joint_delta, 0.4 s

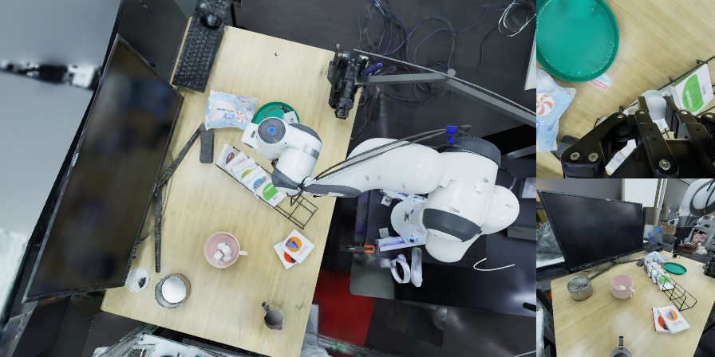R joints -14 11 -1 -123 -1 134 -43, 541 -154 187, -2 -2 -100, -45 89 -1, 24. Camera 526 93 1406, 1 -13 -99, -99 -12 0

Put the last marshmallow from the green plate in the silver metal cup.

R618566590546452513305501
